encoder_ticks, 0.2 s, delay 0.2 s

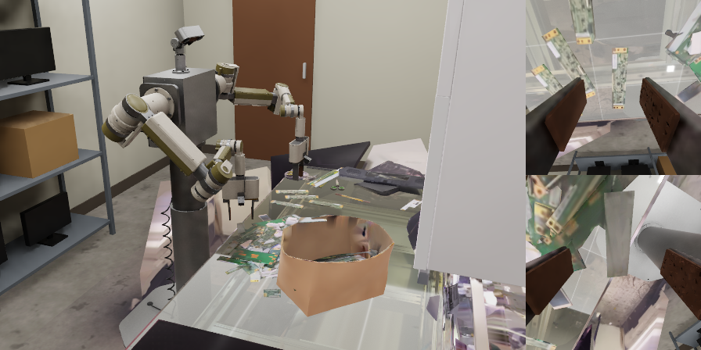R joints -45 95 -97 -135 -98 -16, 231 23 54, 1 0 -100, -91 -42 -1, 84. L joints 15 37 -118 -78 84 -60, 383 331 145, -2 0 -100, -8 -100 0, 50. Camera 950 -1676 906, -32 88 -34, 94 34 0
1536,3124,944,515,930,1863,84,2218,2467,708,1166,3006,1361,50

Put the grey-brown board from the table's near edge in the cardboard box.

1501,3135,959,464,918,1855,42,2218,2467,708,1166,3006,1361,50
